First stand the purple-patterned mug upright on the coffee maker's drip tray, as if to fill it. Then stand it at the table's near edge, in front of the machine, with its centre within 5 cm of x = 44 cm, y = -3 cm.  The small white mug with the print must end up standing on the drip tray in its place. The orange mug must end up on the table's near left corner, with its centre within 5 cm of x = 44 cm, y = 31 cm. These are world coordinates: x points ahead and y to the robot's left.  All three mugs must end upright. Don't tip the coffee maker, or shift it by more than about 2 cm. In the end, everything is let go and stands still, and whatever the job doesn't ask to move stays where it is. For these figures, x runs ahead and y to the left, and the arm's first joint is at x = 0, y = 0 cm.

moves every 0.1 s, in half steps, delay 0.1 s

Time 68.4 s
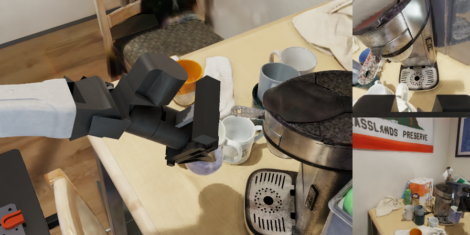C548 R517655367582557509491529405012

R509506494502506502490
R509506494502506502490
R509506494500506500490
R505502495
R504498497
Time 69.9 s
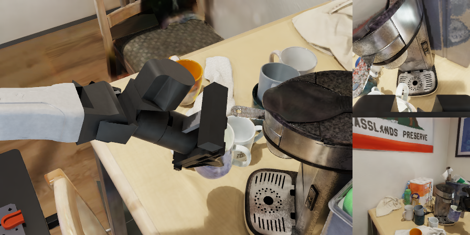C548 R522656364583556506486530406012

R537542467501514504490
R539540469503516504490
R548538473504520501490
R540524483504516499490
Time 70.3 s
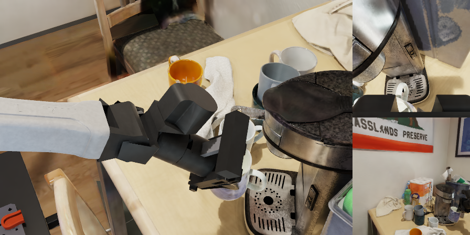C548 R529664358582557499478530407012

R539534481504518499490
R540536483502518500490
R544538486504518499490
R528532487502516502490
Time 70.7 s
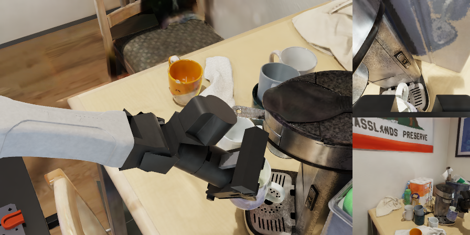C548 R538670355582556491469532411012

R521528492502512502490
R516524499502508500490
R517522503502506500490
R511524502
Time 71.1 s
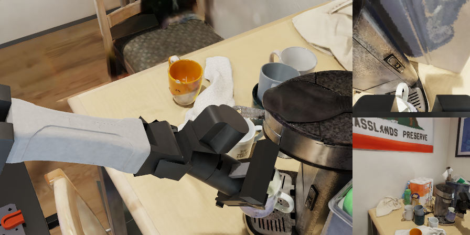C548 R541674354581557488464532412012

R509522503
R505516503500504500490
R505514505
R503514508
